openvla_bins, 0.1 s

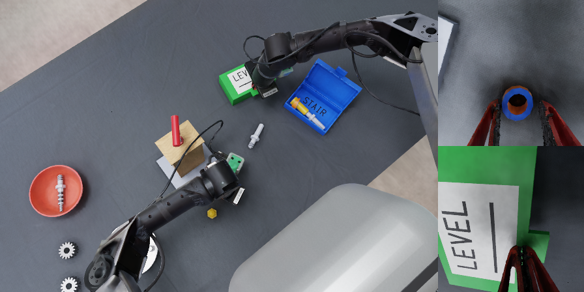R 100 -169 944, -13 16 98, 47 88 -8, 0. L 9 122 906, 3 21 98, 88 45 -12, 35. Camera 919, 0 -28 -96

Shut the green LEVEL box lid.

127 128 126 127 127 126 0 127 128 127 129 128 128 90
